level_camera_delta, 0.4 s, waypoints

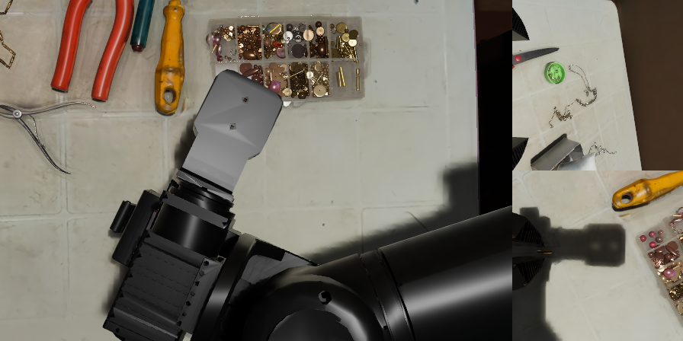R -6 687 -58, 0 100 1, 91 0 -41, 10. L -341 572 161, 21 58 79, 96 2 -27, 94. Camera 727, 9 100 -1, 100 -9 0

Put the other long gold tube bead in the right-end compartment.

R499527499500501500501
